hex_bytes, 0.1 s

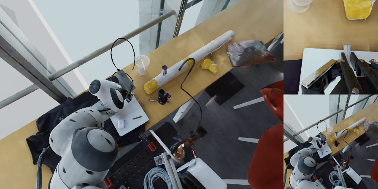R -72 934 430, 41 87 29, 57 1 -82, 15. Camera 967, 0 91 42, 100 0 0

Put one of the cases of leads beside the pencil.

86D8177717F0802818FED
